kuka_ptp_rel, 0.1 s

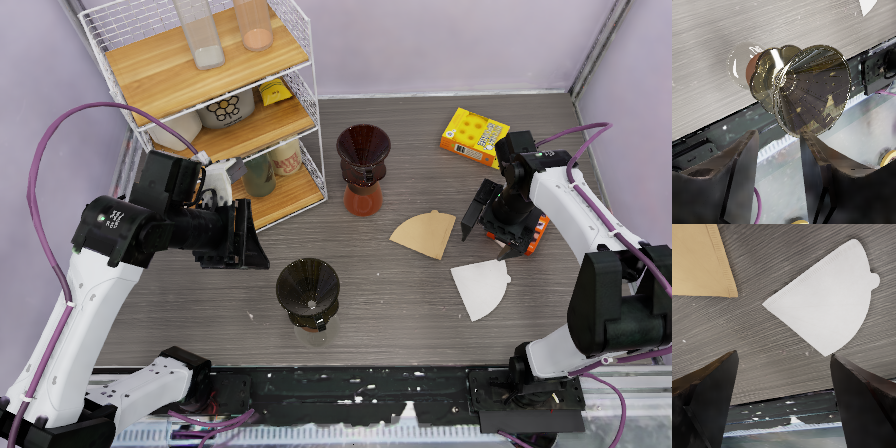R joints 5 85 64 -59 -3 37, 256 -249 109, 14 6 -99, -50 -86 -13, 71. L joints -22 59 76 -75 22 -19, 153 160 274, 31 -54 -78, -26 -84 48, 30. Camera -179 6 958, 50 3 -87, -1 -100 -4

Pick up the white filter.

R: PTP_REL {A1 -0.74, A2 0.15, A3 -0.91, A4 -0.01, A5 0.16, A6 -0.69}
R: GRIP(71.8)
L: GRIP(30.4)
